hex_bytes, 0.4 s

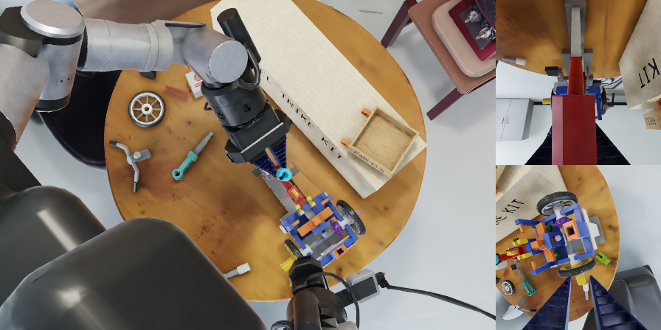R 108 1135 -8, 10 90 41, 32 36 -87, 28. L 57 1146 174, 40 75 -53, 80 0 60, 13. Camera 1312, 0 99 16, 100 0 0

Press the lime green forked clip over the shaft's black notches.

72291A8FF8668FF483B94800800800800800800FFF
